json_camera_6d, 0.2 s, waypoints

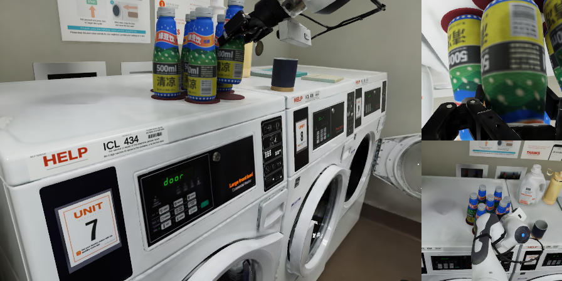R 48 -254 746, -68 36 63, -64 13 -76, 63. Camera 145, 5 -94 -33
{"arm": {"position": [0.048, -0.254, 0.746], "rotation": [0.357, 0.924, -0.138, -0.636, 0.132, -0.761], "gripper": 0.063}}

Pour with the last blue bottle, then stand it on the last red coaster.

{"arm": {"position": [0.044, -0.235, 0.748], "rotation": [0.415, 0.908, -0.063, -0.619, 0.231, -0.750], "gripper": 0.023}}
